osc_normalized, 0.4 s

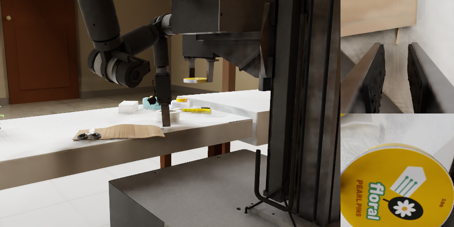R 355 -171 150, 1 0 -100, -100 -10 -1, 85. L 277 33 24, -4 -6 -100, 84 -55 0, 15. Camera -644 644 265, 81 -55 -19, -56 -83 0

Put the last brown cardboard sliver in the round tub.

[0.000, 0.000, 0.000, 0.000, 0.000, 0.000, -0.73, 0.002, -0.005, -0.015, 0.000, 0.000, 0.000, 0.65]
